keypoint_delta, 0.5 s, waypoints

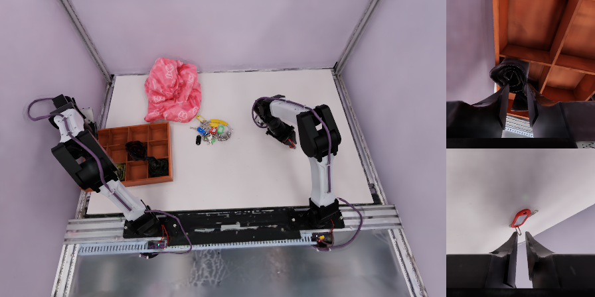R 291 921 510, 51 86 -1, 65 -38 67, 15. L -521 862 449, -22 96 15, 95 17 27, 28. Camera 947, 0 89 47, 100 0 0

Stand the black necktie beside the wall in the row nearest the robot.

L502527507504501498495499495
